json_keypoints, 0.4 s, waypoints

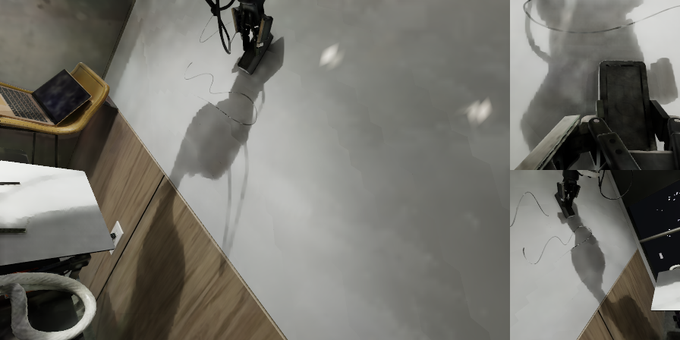R 649 73 614, 72 2 -69, -1 100 1, 46. Camera 171 -441 464, 85 48 -22, 52 -66 54
{"arm": {"points": [561.9, 70.8, 696.7, 649.1, 39.5, 613.5, 648.4, 105.9, 614.3]}}

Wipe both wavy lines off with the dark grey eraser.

{"arm": {"points": [565.1, 134.5, 696.1, 651.4, 119.8, 613.0, 651.9, 145.9, 613.0]}}
